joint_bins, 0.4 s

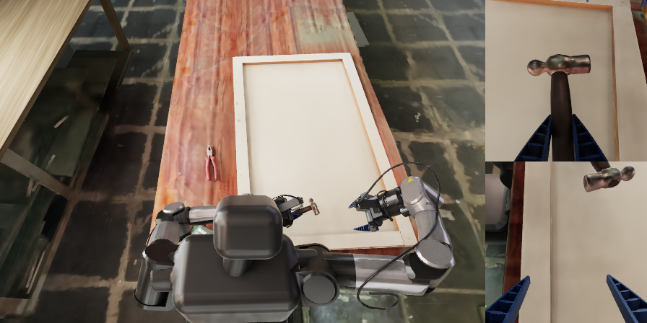R joints 42 -98 -32 -84 49 -84 -23, 228 -461 145, -1 48 -88, 100 3 0, 86. L joints -53 15 -64 -110 -148 -51 -108, 267 -248 105, 20 -81 -55, -97 -24 0, 20. Camera -110 -23 1200, 50 0 -87, -1 -100 -1

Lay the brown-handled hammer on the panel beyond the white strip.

128 128 128 128 128 128 128 216 124 115 113 160 129 158 137 0
